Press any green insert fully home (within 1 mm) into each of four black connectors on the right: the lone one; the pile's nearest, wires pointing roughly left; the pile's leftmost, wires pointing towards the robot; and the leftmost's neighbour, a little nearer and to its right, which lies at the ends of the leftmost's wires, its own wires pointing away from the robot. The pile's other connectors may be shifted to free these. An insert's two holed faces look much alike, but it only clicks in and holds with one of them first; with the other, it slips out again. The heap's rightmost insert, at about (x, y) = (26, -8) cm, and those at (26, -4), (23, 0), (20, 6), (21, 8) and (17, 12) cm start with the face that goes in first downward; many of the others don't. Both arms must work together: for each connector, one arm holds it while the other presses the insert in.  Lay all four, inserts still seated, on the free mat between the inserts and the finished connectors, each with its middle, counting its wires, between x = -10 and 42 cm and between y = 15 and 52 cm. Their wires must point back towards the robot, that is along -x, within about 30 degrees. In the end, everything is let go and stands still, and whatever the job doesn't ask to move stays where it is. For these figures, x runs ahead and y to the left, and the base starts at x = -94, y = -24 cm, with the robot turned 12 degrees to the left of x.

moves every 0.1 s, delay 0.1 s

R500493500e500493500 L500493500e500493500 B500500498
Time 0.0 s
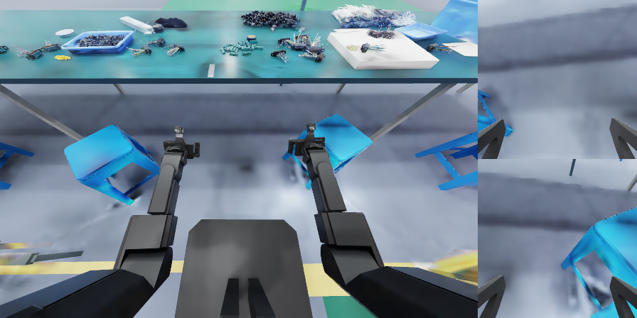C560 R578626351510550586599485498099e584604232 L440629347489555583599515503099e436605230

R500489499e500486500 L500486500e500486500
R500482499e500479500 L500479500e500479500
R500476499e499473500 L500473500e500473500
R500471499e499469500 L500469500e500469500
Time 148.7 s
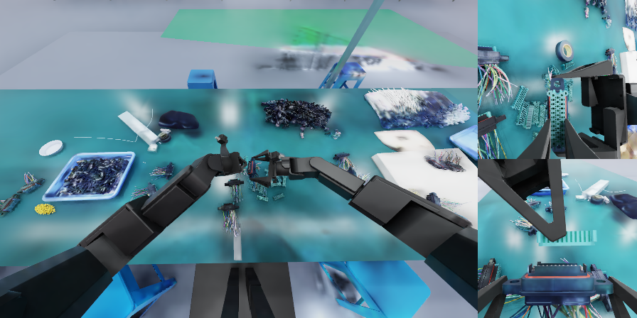C560 R512621310404525513513499599093e611579258 L506614310567565537572432489012e415594248

L505505497
L505506497
L505506497
L504505498
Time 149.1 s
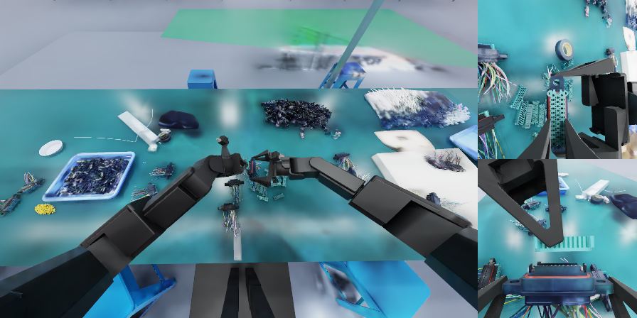C560 R512621310404525513513499599093e611579258 L507614310566565537572432489012e416595248

L503504498
L503503499
L503503499
L503503499
L502502499
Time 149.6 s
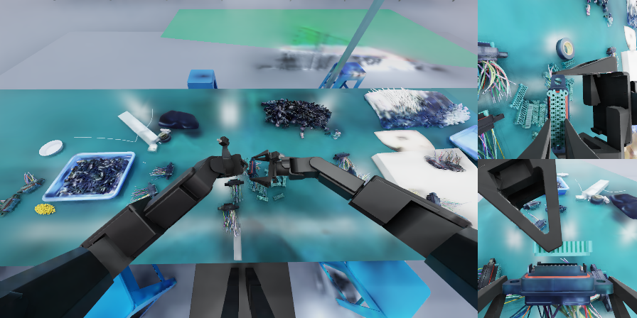C560 R512621310404525513513499599093e611579258 L508615310566565537573432489012e416595248

hold
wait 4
L501498498
L502499496
L503499496
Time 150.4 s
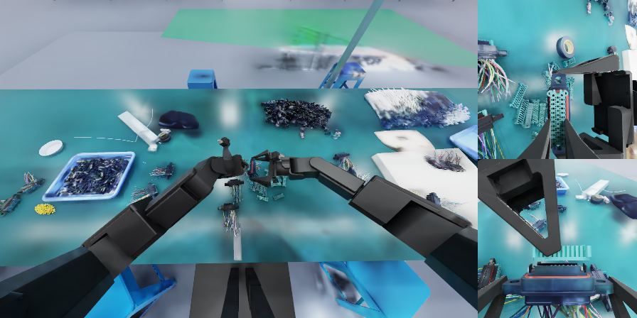C560 R512621310404525513513499599093e611579258 L508616309566565536573432489012e416595248

L503498497
L502497499
L502498499
L502499499
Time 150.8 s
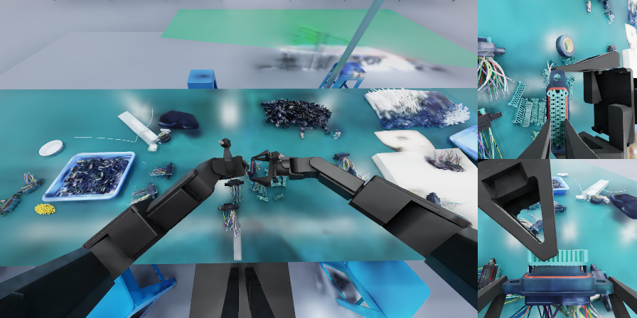C560 R512621310404525513513499599093e611579258 L509616308566565536573432489012e417595247

L502499499
L501500499
L501501500
L502501499
L502502499
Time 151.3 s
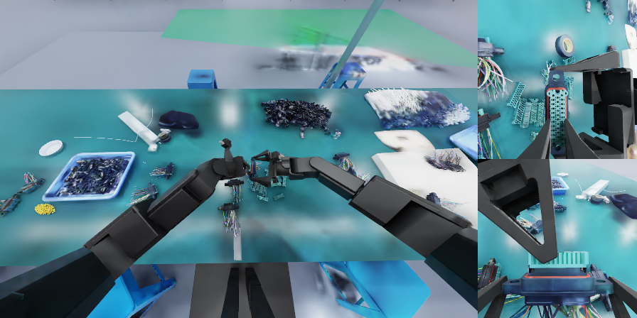C560 R512621310404526513513499599093e611579258 L509617308566565537573432489012e417596247

L503502499499500498490
R499498500 L504503499499500496490
R498498500 L503503498498500498490
R496498500 L503503498498500501490
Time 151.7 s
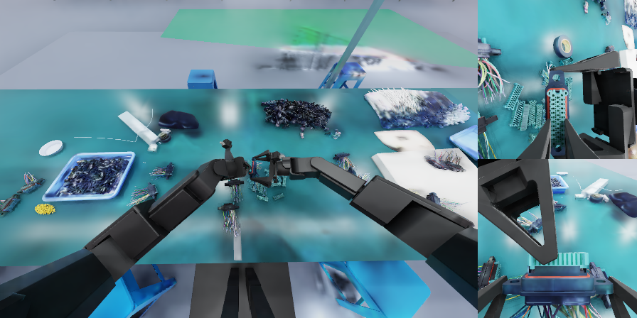C560 R513622310404526513514499599093e611579258 L510617309568563537571431489012e418596247

R497498500 L503502499500500504490
R498498500 L502500499500501506490
R497495500 L502499498499501502490
R496493502 L501496500500501497490
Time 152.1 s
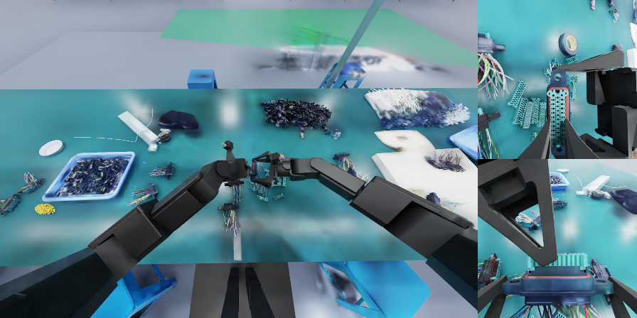C560 R513623309405527513513500599093e611579258 L510619308564567537574434490012e419596247

R497493502 L500496501500501497490
R496495500 L499497499
R496496499 L500498498
R497496499 L500498499
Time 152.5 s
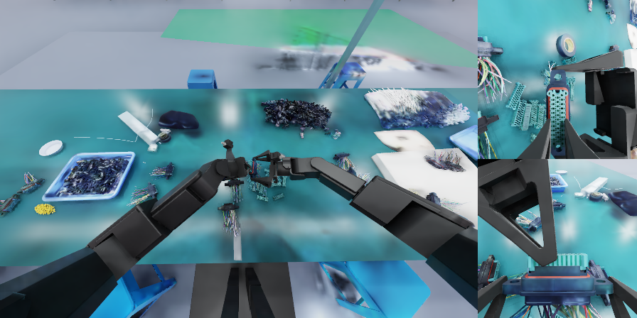C560 R513623310405527514514499599093e611579258 L511618309566566537573433489012e419596248

R497496499 L500498499
R497497499 L500498499
R497497499 L500498499
R497497500 L500498499
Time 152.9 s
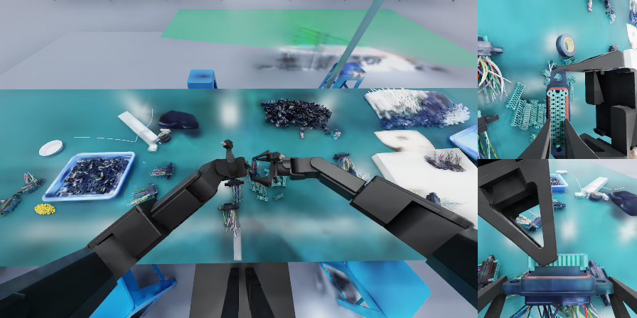C560 R513622310405527514514499599093e611579258 L510618309566565537573432490012e418596247

R497497500 L500498499
R498497500
R498497500
R498497500
R498497500
R498497500
R498498500
R498498500
R499498500
R499498500
R499498500
R499499500
R499499499
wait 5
L501500499500500500514
L501500499500500500513
L501500498500500500511
L505499497
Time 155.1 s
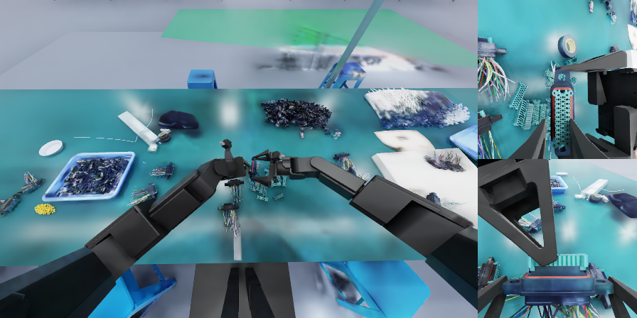C560 R513622310404526514514499599093e611579258 L509618309566566537573433490021e418596247

L505499497
L505499497
L501494501
L498490504
L495487507
L494486508
R503502500 L497488508
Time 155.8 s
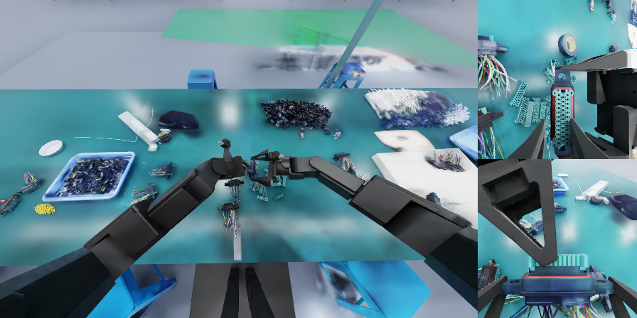C560 R512621310404525513513499599093e611579258 L508618309566566535573432491022e417596247

R504503501 L499489508
R504504501 L499490507
R505504501 L499490507
R505504501 L500490507
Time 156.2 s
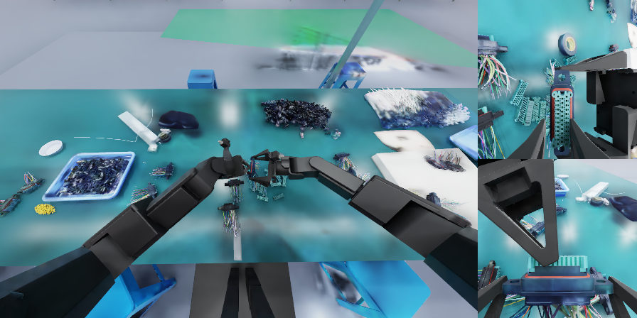C560 R511621310404525513513499599093e611579258 L508617309566566535573432491022e417595248

R505504501 L500491506
R506504501 L499495503
R506504501 L499497502
R505504501 L499498501
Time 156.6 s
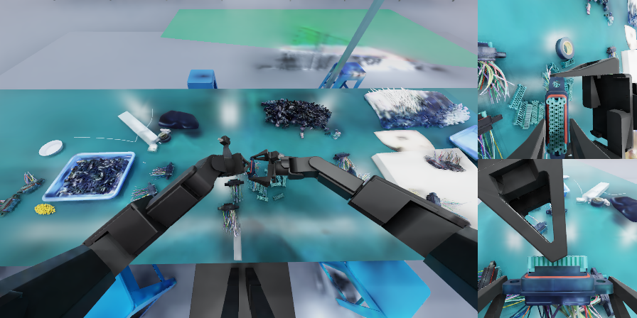C560 R511620309404524513513499599093e611579258 L508615310566565536573432490022e417595249

R505503501 L500498501
R504502500
R503502500
R503501500
R503501500
R502500500
R502500500
R502500501
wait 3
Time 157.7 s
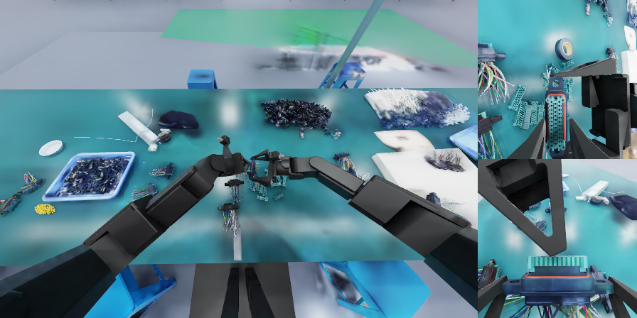C560 R512621310404525513513499599093e611579258 L508615310567565536572432490022e417595249

hold
L500499500500500500485
L500499500500500500485
L500499500500500500493
hold
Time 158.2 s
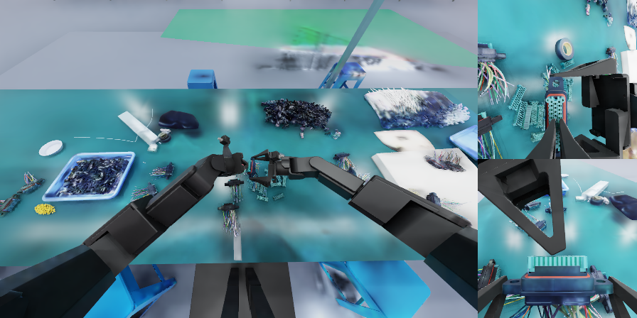C560 R512621310404525513513499599093e611579258 L508615310567565536572432490003e417595249

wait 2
L500499501
L500500501
L501502501
L503505500
L502505500
L502505500
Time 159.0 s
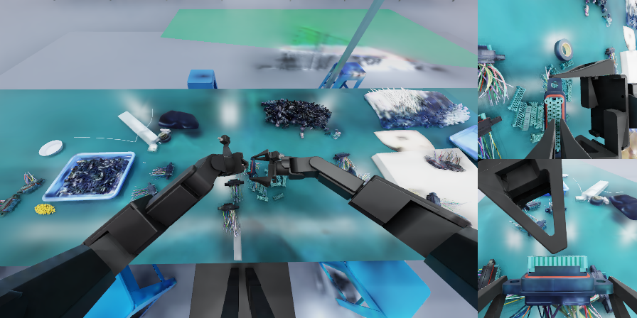C560 R512621310404525513513499599093e611579258 L508614311567565537572432489004e417595249

L501505499
L501505500
L501505500
L501505499
L501504500
L501502499
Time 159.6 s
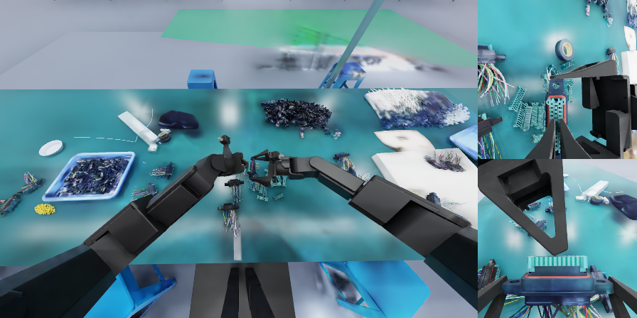C560 R512621310404525513513499599093e611579258 L508615311567565537572432490004e417595249

L501501499
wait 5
L502503499
L504505499
R500498499 L506506499
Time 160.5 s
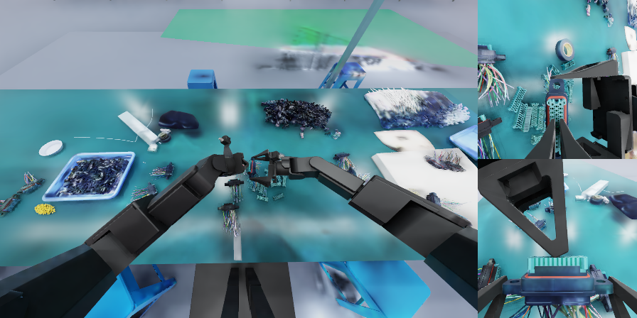C560 R512621310404525513513499599093e611579258 L509616311566565537573432489004e417595249

R499497499 L507506498
R497497499 L507507498
R495496499 L506507498
R496496499 L505507497
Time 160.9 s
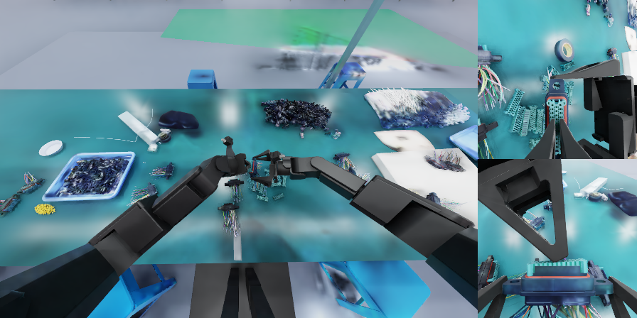C560 R513622310405527514514499599093e611578258 L511617311566565537573432489004e419596249

R496496498 L505506497
R496496498 L505506497
R495495498 L504505496
R495494497 L504505496
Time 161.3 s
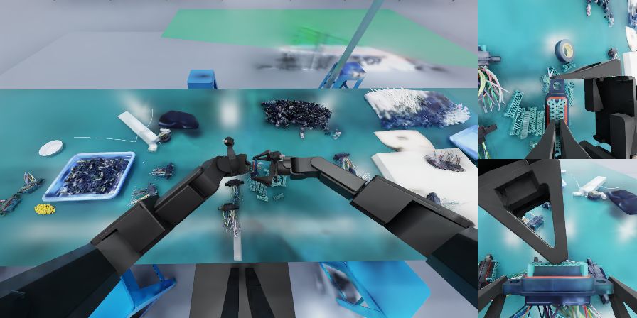C560 R514623311405527514515499599093e612578258 L512618312566565538573432489004e420596250

R495494497 L503504496
R495494497 L503504496
R495494497 L503504496
R495495497 L503504496
R495494498 L503504496
R495494498 L503504496
R495495497 L503504496
R495495497 L503504496
R495494498 L503504496
R495494498 L503504496
R495495497 L503504496
R495495497 L495496497
R495494498 L487487498
R495494499 L466473502500503502500
R497498500 L448463506501505505500
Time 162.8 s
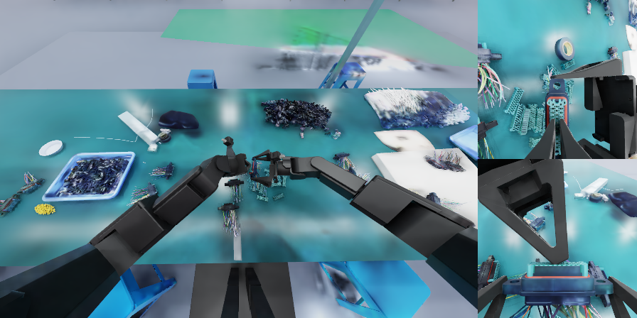C560 R512621309404526513513499599093e611579258 L510617310567566534573432489004e417594250

R502506515498507496490 L436477517505511515505
R508509528497512493490 L441491521507518520505
R506506547497520491490 L443509518504521524507
R504506563496527487490 L438521518502519526505
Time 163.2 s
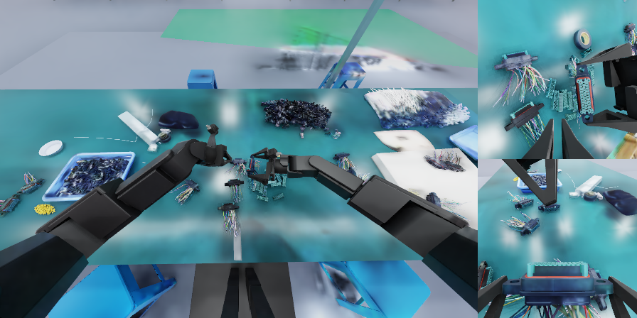C560 R511621315407531521522500598093e609580259 L489611314559577524580448470008e400580257

R502506559493529489490 L435521520503518527507e474462514
R502508549491529492490 L436519520503518526505e480466512
R503511539490530493490 L440518518502517524507
R503515530489530494490 L438517519503517525505
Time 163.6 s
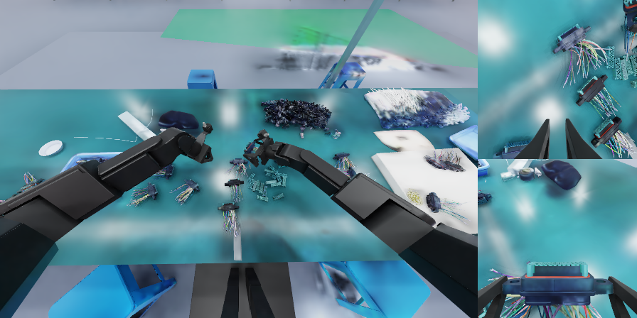C560 R512624338430548553560501580093e600586260 L468620320534593514579479443015e391567264

R500516524489529494490 L450512515502512520500
R500515526489529494490 L463508511500507514500
R502514529489529494490 L481502505500503506500
R505519530488529493490 L489498505
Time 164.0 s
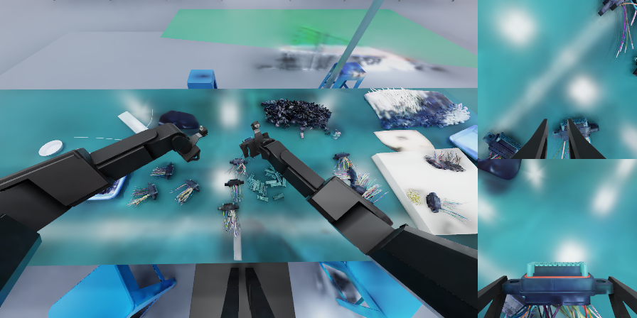C560 R511628349460561568588505547093e584593261 L453625324514598511570498429018e389559268

R506518532488529492490e443502521 L492496503
R506516534487529492490e441493528 L493496502
R499526522483520495490 L493496502
R499536513480510494490 L494496502e496490503
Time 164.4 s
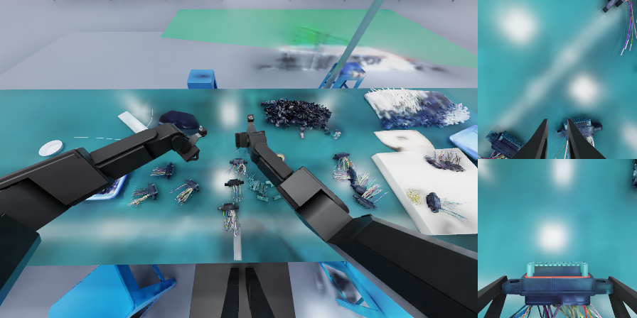C560 R510634360491575566599503510093e563594269 L452626325513598511570499429018e388559268

R507541506480506495490 L495496502e497490503
R508541503480504496490 L498496500
R508529500487502497490 L501498499
R508518500493502498490 L502498499
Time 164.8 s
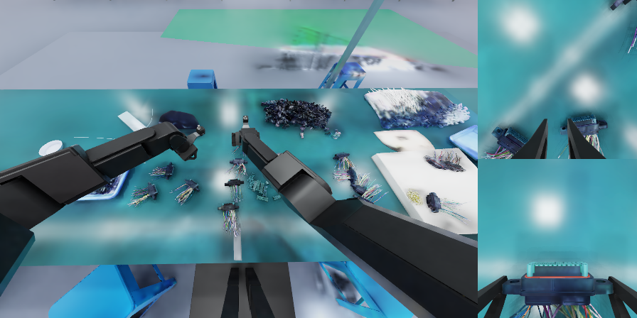C560 R508646363498588547600500504093e552588278 L450625325512599512571500429018e388557269

R508514498497502499490e502493507 L502499499
R509512499498502499490e502493508
R511508501499500496514
R515507501498501496509
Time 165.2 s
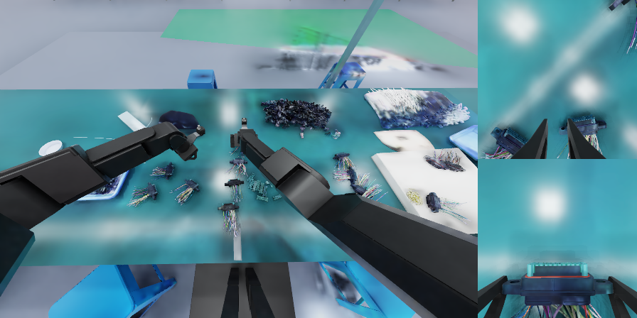C560 R506649362496589544600502504093e551586281 L450625325512599512571500429018e388557269

R514506500498501497508
R512504501499501497500
R513504501499501497500 L500498500
R512504500498501497500 L500498500
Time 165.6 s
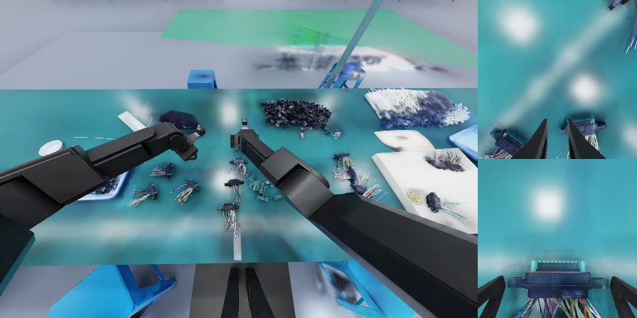C560 R507650362497590544600501503099e551586281 L450625325513599512571499429018e388557269

R510503500 L500498500
R508502501
R507502501
R506501501
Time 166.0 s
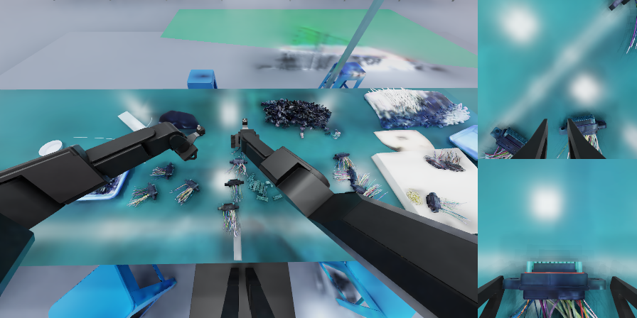C560 R508650362499590544600500503100e551585282 L450625325512599512571500430018e388557269

R506501500
R504501500
R504500500
hold
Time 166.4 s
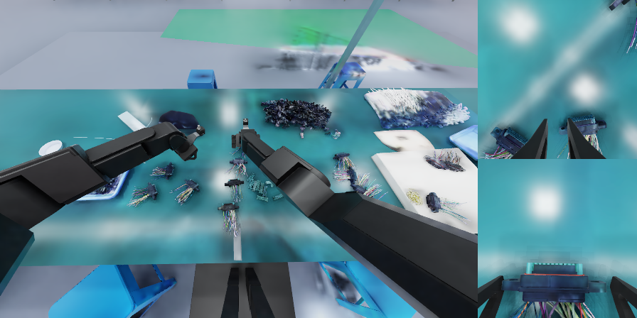C560 R509651363499590544600499503100e551585282 L450625325512599512571500430018e388557269

hold
hold
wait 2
R495489500502500501500
R490480499
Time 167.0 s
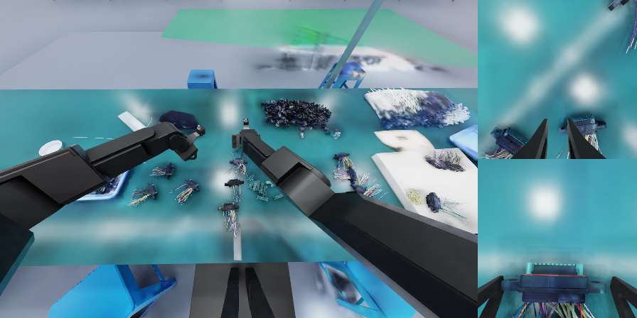C560 R510651363500590543600499503100e551585282 L450625325513598512571500429018e388557269

R491466500508499501500
R494460498511498501500
R516464486504498501500
R535467478496499501500
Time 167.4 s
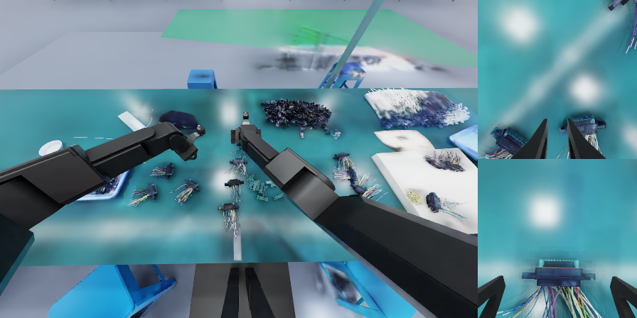C560 R509639362500587549600499502100e556587280 L450625325513598512571500429018e388557269

R537472484497500500500
R526477489499500500500
R504487492
R493494495
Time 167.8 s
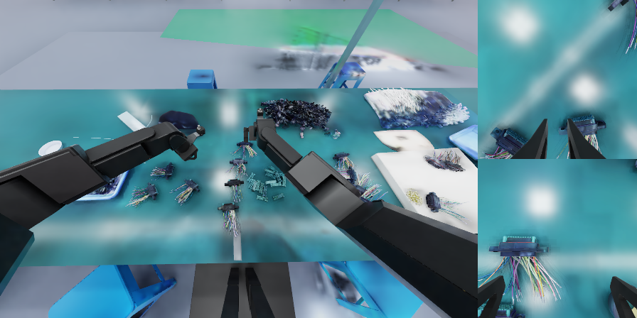C559 R524633359501590543600498501100e571591279 L451628328513598512571500429018e388559271

R494500497
R495501496
R495500497
R496498499
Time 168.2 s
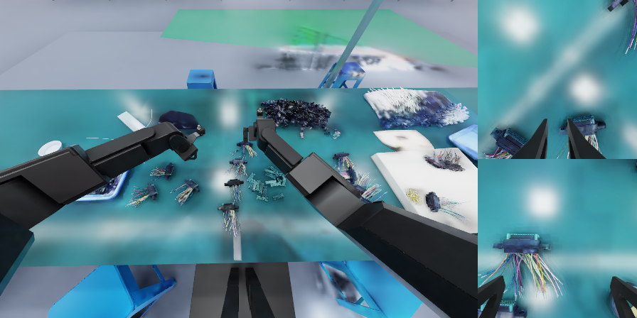C559 R524632358500590543600499502100e571591278 L451628328513598512571500429018e388559271

R497498500
R497498500
R497498500
R497498500
R497498500
R497498500
R498498500
hold
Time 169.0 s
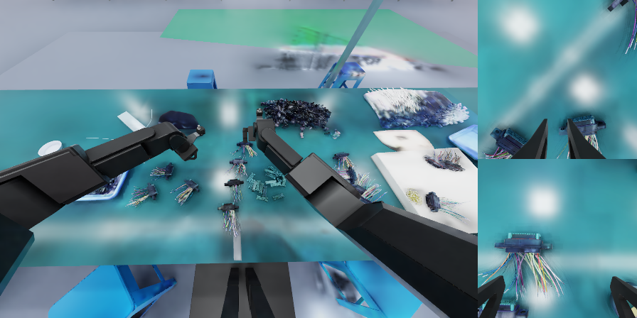C559 R523632358500590543600499502100e571592278 L451628328513598512571500429018e388559271

hold
hold
hold
hold
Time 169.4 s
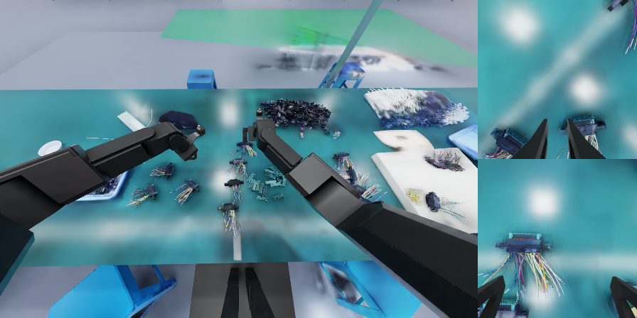C559 R523632358500590543600499502100e571592278 L451628328513598512571500429018e388559271

hold
hold
hold
hold
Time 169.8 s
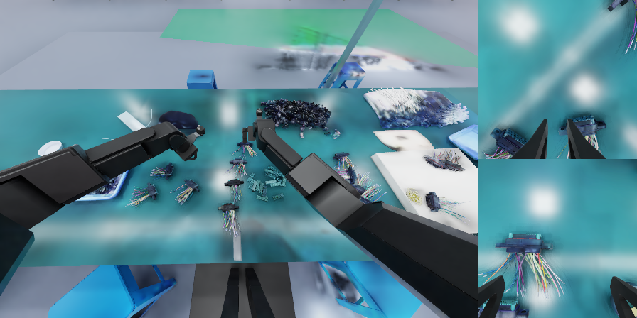C559 R523632358500590543600499502100e571592278 L451628328513598512571500429018e388559271

hold
hold
hold
hold
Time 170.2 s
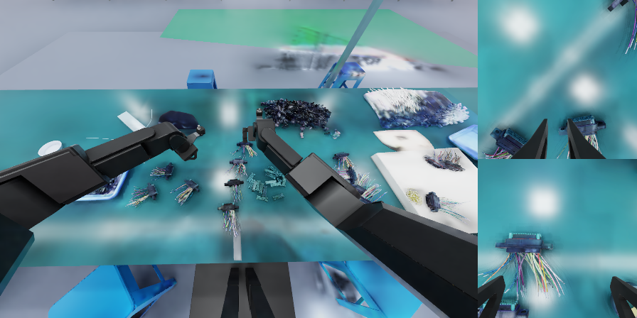C559 R523632358500590543600499502100e571592278 L451628328513598512571500429018e388559271

done
